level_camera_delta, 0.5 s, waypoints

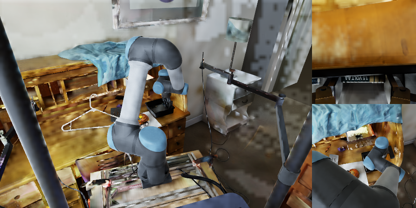R 93 787 1273, 13 99 6, 42 0 -91, 46. Camera 816, 0 51 86, 100 0 0

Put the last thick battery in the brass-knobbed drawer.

R500500499499500500460
